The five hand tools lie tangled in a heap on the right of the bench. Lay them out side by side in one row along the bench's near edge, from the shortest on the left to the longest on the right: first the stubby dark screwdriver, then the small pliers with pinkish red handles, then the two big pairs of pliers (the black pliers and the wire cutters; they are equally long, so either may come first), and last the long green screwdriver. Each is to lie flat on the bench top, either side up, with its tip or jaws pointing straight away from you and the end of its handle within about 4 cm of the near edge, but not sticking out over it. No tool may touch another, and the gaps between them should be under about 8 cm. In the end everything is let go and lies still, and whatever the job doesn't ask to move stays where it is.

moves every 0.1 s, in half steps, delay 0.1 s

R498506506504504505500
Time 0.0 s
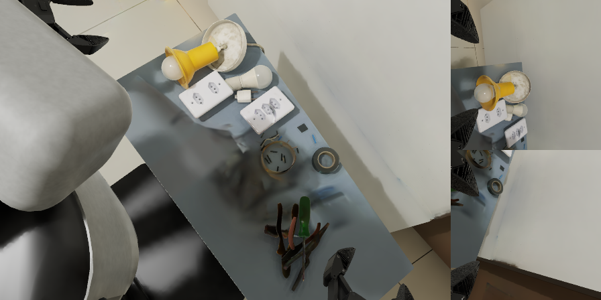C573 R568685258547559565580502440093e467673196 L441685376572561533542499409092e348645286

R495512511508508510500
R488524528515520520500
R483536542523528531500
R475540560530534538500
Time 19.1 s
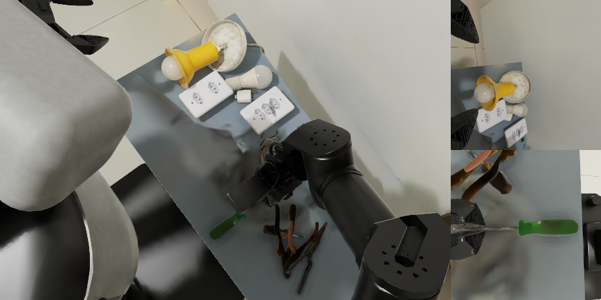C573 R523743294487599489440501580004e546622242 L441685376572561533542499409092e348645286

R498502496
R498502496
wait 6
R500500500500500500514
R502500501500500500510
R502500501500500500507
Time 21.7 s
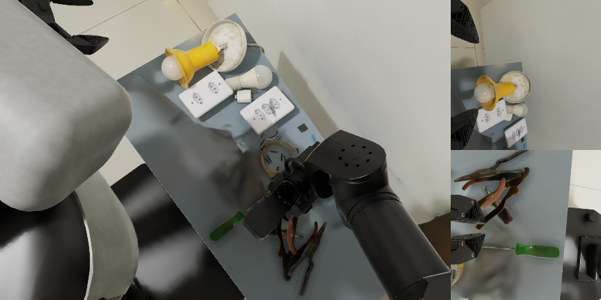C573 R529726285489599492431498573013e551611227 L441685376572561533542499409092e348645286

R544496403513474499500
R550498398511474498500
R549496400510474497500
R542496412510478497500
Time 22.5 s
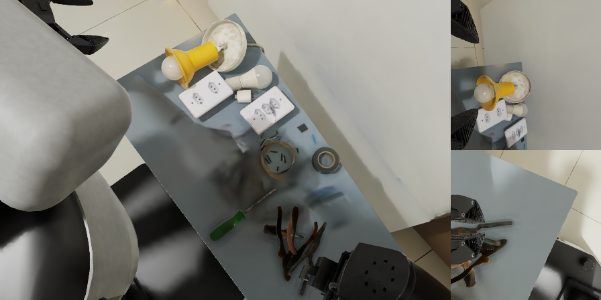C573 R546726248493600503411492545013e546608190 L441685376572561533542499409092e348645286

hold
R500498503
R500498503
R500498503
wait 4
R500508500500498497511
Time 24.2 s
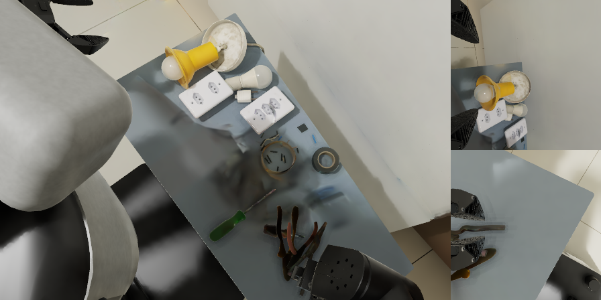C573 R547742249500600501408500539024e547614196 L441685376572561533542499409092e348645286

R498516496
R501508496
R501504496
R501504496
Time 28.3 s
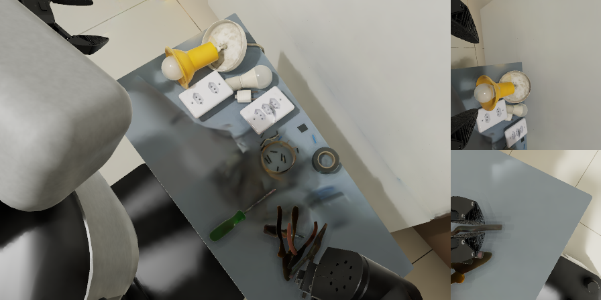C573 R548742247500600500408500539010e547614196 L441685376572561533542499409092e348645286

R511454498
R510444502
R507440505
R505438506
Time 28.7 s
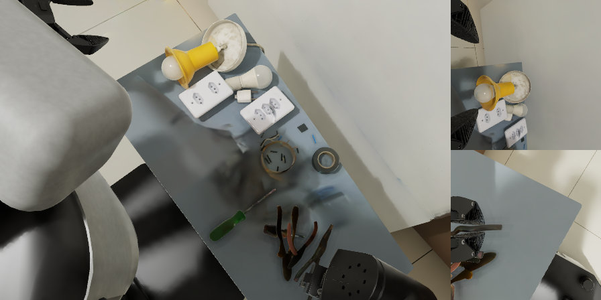C573 R549734245500600500408500539010e546610192 L441685376572561533542499409092e348645286

R503454507
R505470506
R503486502
R503492502
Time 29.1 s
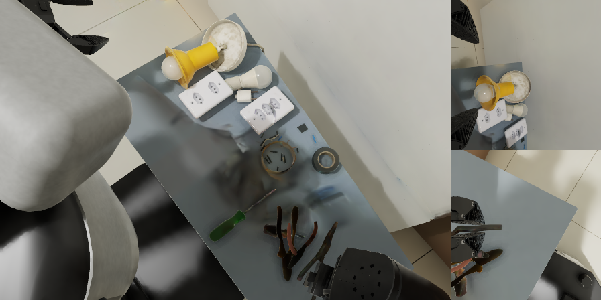C573 R549726246500600500408500539010e545607189 L441685376572561533542499409092e348645286

R500496503
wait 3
R491498509498502499492
R482498515
R460498533497506500492
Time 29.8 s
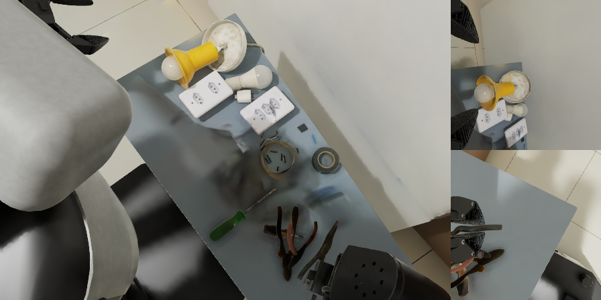C573 R549725247501600500408501540010e546607190 L441685376572561533542499409092e348645286

R443498543497510500492
R421496560497512500492
R410496566496514499492
R402496570496514499492
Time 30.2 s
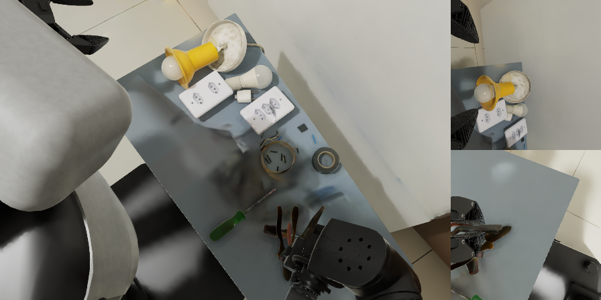C573 R537724257502600497412503548010e548610197 L441685376572561533542499409092e348645286

R403496569496512499492e509542563
R403500569496512499492e504550567
R400504572497514500492
R400510569496514499492
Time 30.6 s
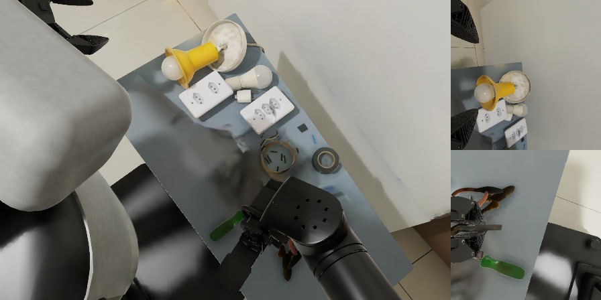C573 R522723270504600494417506556010e550616209 L441685376572561533542499409092e348645286

R401514567496514499492
R401518567496514499492
R403520569496514499492
R408522568496514499492e455572585
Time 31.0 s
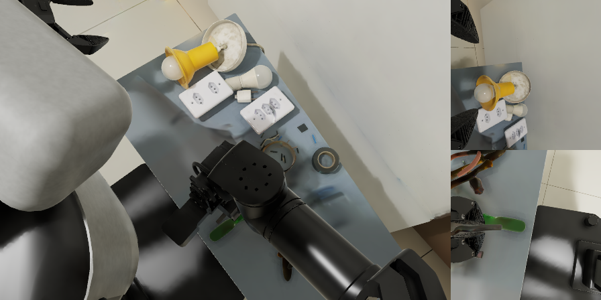C573 R500726286504599491426509566010e547628230 L441685376572561533542499409092e348645286

R410524566497514498492e445570581
R426534553498512499492
R440542541498508499492
R472550522498506499492
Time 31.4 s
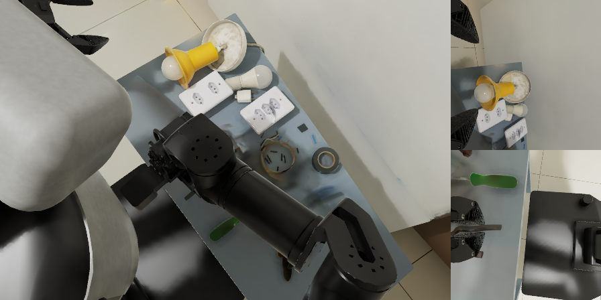C573 R484731298505599489432511572010e538639245 L441685376572561533542499409092e348645286

R484554508
R498546499
R498534496
R500520497
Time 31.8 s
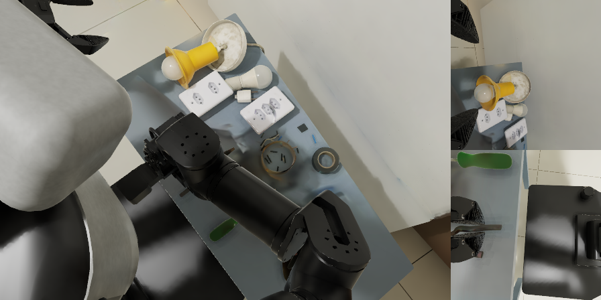C573 R482740300505599488433512574010e533644249 L441685376572561533542499409092e348645286

R500512497e490516493
R500506500e493514493
R498504499
hold
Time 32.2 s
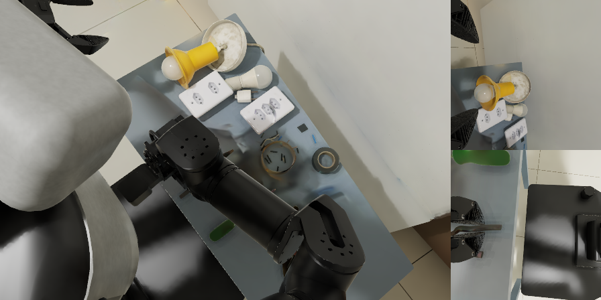C573 R481742300505599488433512573010e532646248 L441685376572561533542499409092e348645286

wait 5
R500500500500500500514
R500500500500500500514
R500500500500500500512
R501500498500500500505
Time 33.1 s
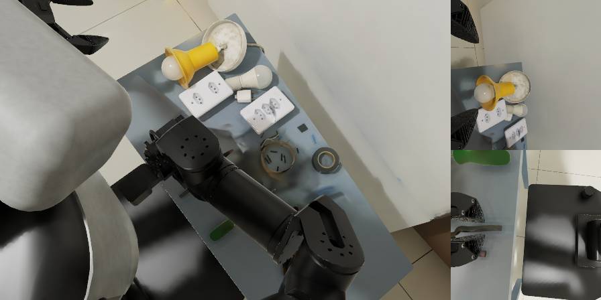C573 R481742300505599488433512573019e532646248 L441685376572561533542499409092e348645286

hold
hold
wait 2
R499492502
R499486502
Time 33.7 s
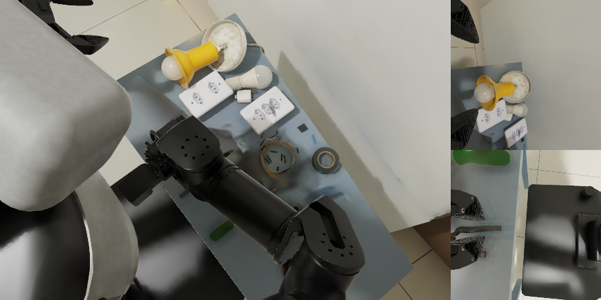C573 R481742300505599488433512573022e532646248 L441685376572561533542499409092e348645286

R499464504
R499446504
R507434505503510502500
R514432500506518502500
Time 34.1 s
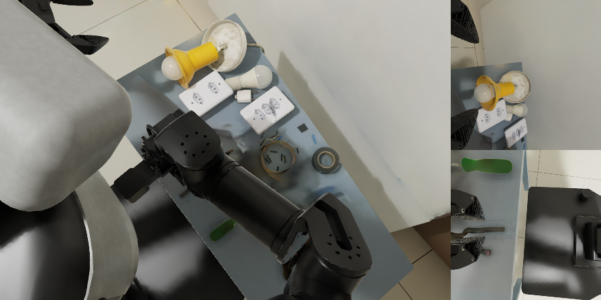C573 R481734300505599488434512574022e534644247 L441685376572561533542499409092e348645286

R531450490509534504500
R540466484514548508500
R555484478516562512500
R554490475517566514500
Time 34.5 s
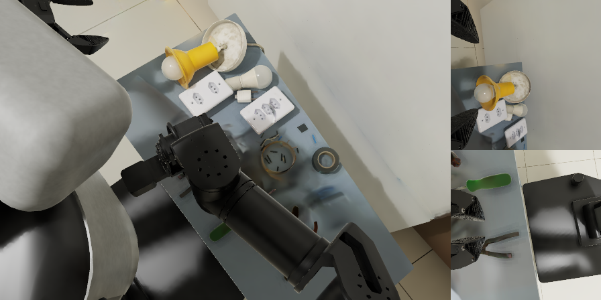C573 R487726299500600494452506588022e539642237 L441685376572561533542499409092e348645286

R558496473513568516500
R557496472512568518500
R560494474511570520500
R558494473508568523500
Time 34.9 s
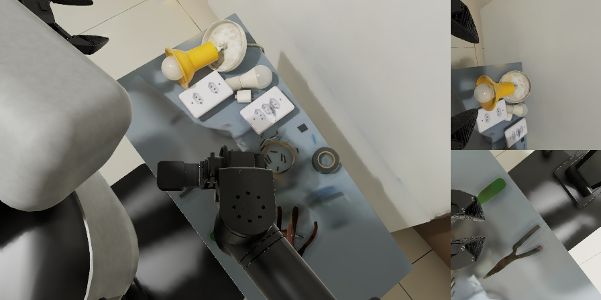C573 R499725294490599507499493600022e540643215 L441685376572561533542499409092e348645286

R560494474507568525500
R564496474504568525500
R564496474498568523500
R567498474492568519500
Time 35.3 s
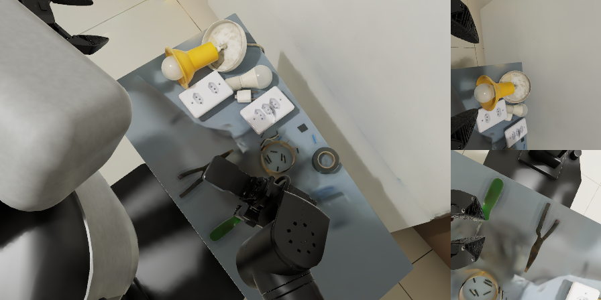C573 R512723289478595521553494585022e537641196 L441685376572561533542499409092e348645286

R569500475485568514500
R569502475479568509500e482532512
R567502478478568507500e484540530
R561504482478568507500
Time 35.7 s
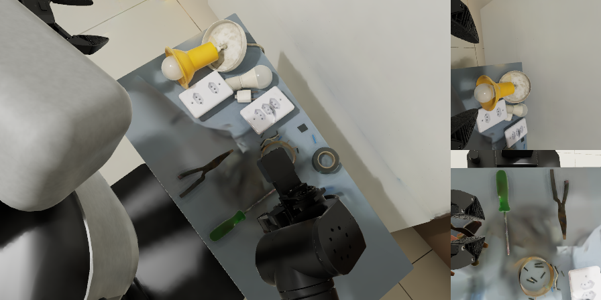C573 R526724283480596519587508549022e534644195 L441685376572561533542499409092e348645286

R564504479478568504500
R567498478485566507500
R544498489488544499500
R556492483482558497500e556430535
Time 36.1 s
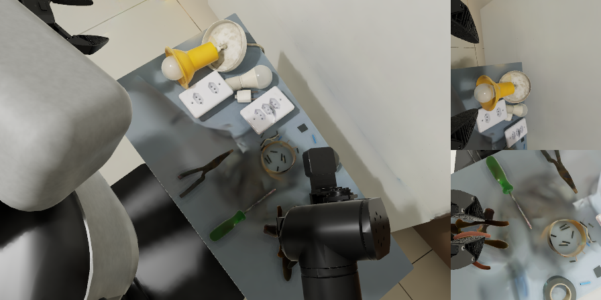C573 R536726279483597514598515512022e534647201 L441685376572561533542499409092e348645286

R574490474476578496500e547444538
R585486469473590496500e536456533
R591480469473598496500e530458524
R584476474478588497500e526460516
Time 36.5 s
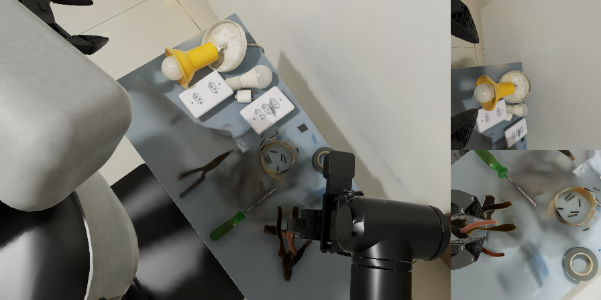C573 R542729277487599511599514491022e539642204 L441685376572561533542499409092e348645286

R576476473480576498500e523462509
R560480474484554498500e517470504
R535490481490526500500
R509500494497506500500
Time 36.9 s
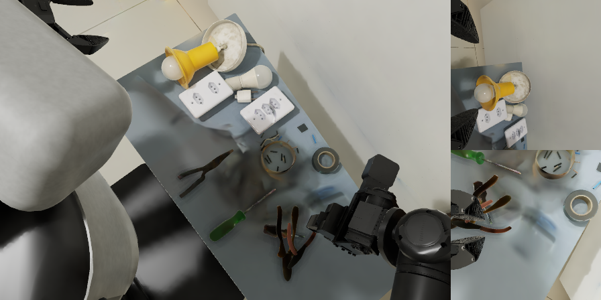C573 R552726274492600505587510452022e542636205 L441685376572561533542499409092e348645286

hold
hold
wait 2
R499510502498496496500
R498518506497494493500
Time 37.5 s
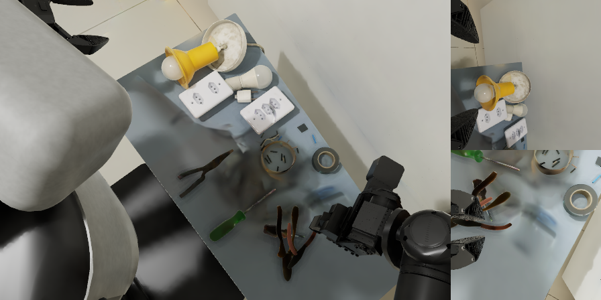C573 R553726273492600505586509451022e543636205 L441685376572561533542499409092e348645286

R493540510494490491500
R493556510492490490500e499512529
R490564508496494495500e498510523
R498562499497496498500
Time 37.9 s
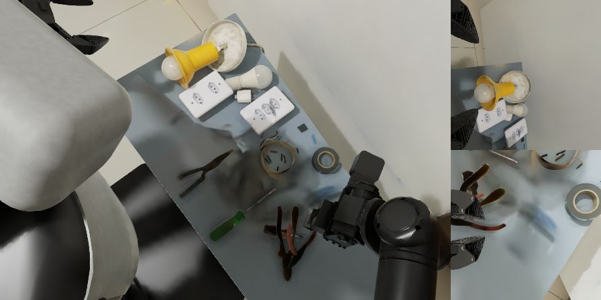C573 R552733275498600502589502455022e542638209 L441685376572561533542499409092e348645286

R502550497
R497540498
R498522499
R498512499
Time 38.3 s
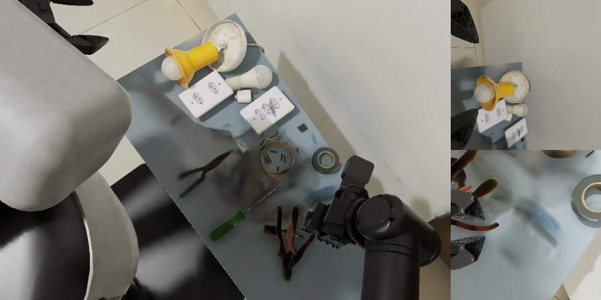C573 R553743275500600500590501457022e541641212 L441685376572561533542499409092e348645286

R500506500
Re506490499
Re506490499
hold
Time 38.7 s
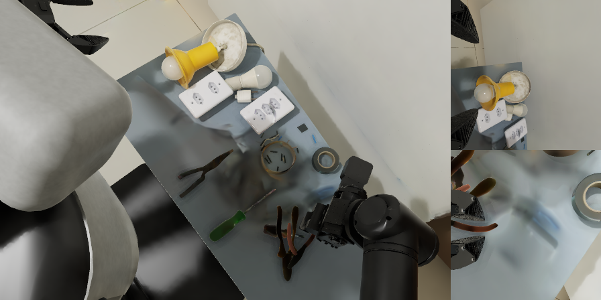C573 R552744275499600500590501457022e541641212 L441685376572561533542499409092e348645286

hold
hold
R501500498500500500478
R501500498500500500478
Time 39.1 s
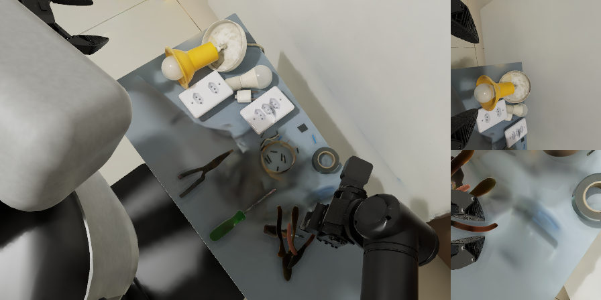C573 R552744275499600500590501457019e541640212 L441685376572561533542499409092e348645286

R501500498498500499485
R501500498498500499493
R500500500500500500493
R500500500500500500493
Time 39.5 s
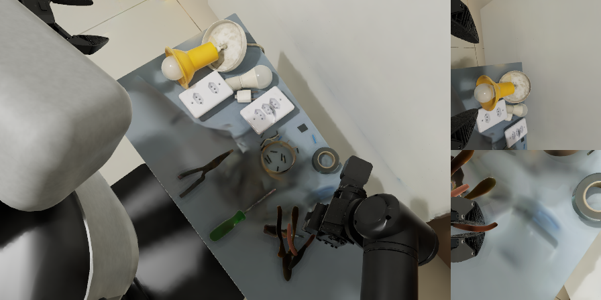C573 R552744275500600500590500457009e541640213 L441685376572561533542499409092e348645286

R500498500
R500494500
R500480500
R500466500
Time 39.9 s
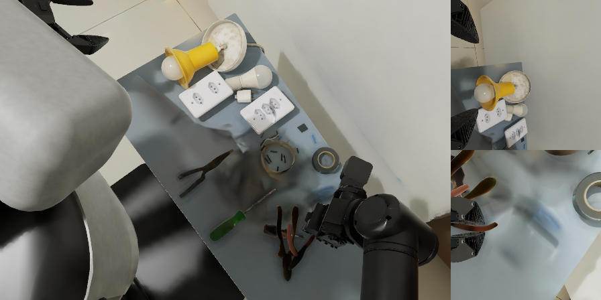C573 R552744275500600499590500457009e542640212 L441685376572561533542499409092e348645286

R501448506
R503436510
R503432510
R504434508e516460487
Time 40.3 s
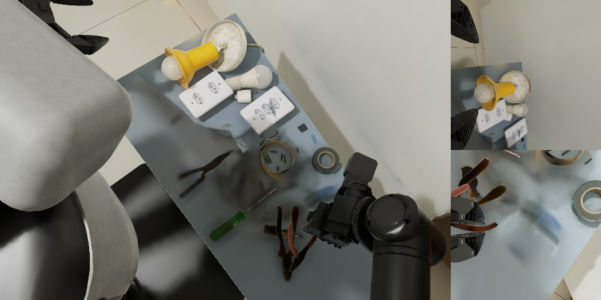C573 R552736274499600499590500457009e543637210 L441685376572561533542499409092e348645286

R504450508e516464492
R507466505
R502484504
R499492504
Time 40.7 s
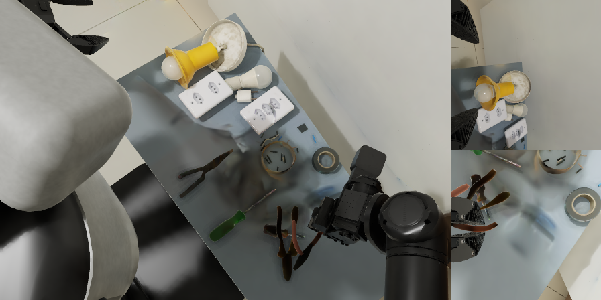C573 R552727275500600499590500457009e545632209 L441685376572561533542499409092e348645286

R499496504
R499496504
R499496504
R499496504
R499496504
R500496503
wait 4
R492500504502492501493
R481500509502486501493
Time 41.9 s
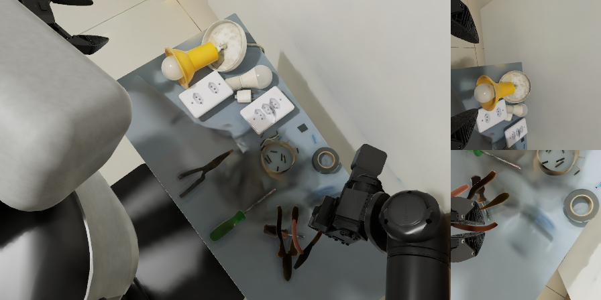C573 R552726275499600500591500458009e545632209 L441685376572561533542499409092e348645286

R461498521502470501493
R443498533503454502493
R424494545507440505493e507492542
R415494551507432505493e509486546
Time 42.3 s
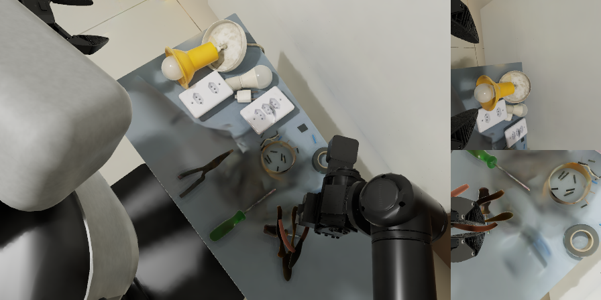C573 R543726279497600502598503481009e546632213 L441685376572561533542499409092e348645286

R412494548506428502493
R412494548508428503493
R412494545509428501493
R412494545510428500493
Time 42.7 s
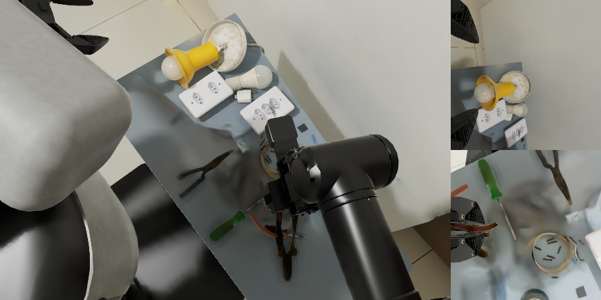C573 R526725289493600505595505531009e547629223 L441685376572561533542499409092e348645286

R408498543509428501493e511448564
R414498542510428500493e505446569
R421502540510428497493
R417508537510430497493
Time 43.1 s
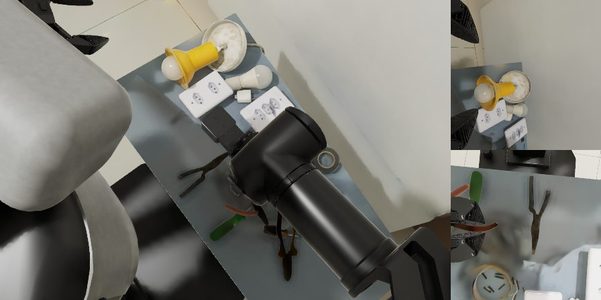C573 R508724300488599509568502573009e548621236 L441685376572561533542499409092e348645286

R415514538511430498493
R416516539512430496493
R420518537512430496493
R421518540512430496493e471500562
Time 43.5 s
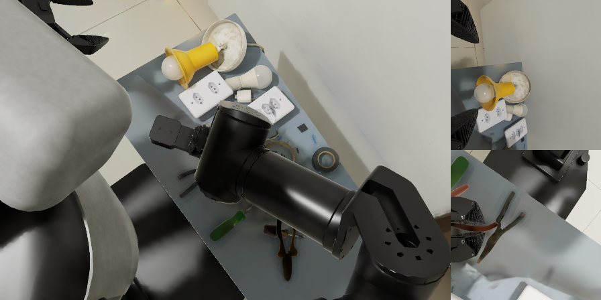C573 R489725309484598511524493597009e544615250 L441685376572561533542499409092e348645286

R425520540515432493493e467510557
R416520543515432496493
R415522541515434496493
R426522546517436493493e458524549
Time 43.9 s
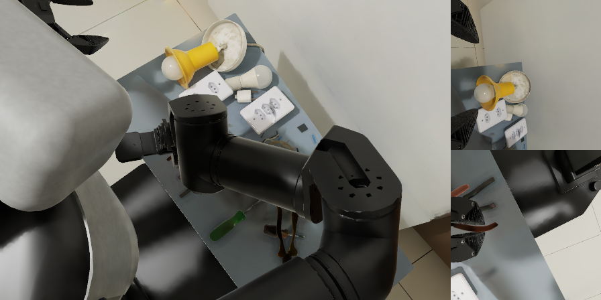C573 R472728318480597514475481595009e537616263 L441685376572561533542499409092e348645286

R440530536515446493493e464542531
R446540528511458498493
R468550517507476497493
R487556508502488497493e482560495
